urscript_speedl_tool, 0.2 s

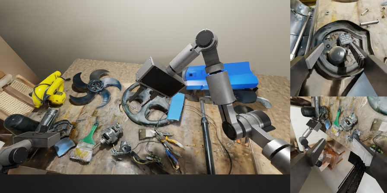R -32 417 341, -64 76 -10, 75 65 12, 51. L -495 700 371, 3 70 71, 100 0 -4, 50. Base. Camera 731, 0 75 66, 100 1 0

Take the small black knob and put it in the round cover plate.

speedl(in_tool([0.000, 0.000, 0.000, 0.00, 0.00, 0.00]), a=5) # right
rq_move(111) # right
speedl(in_tool([0.021, 0.016, -0.044, -0.02, 0.00, 0.00]), a=5) # left
rq_move(115) # left
set_base([0.000, 0.000, 0.00])
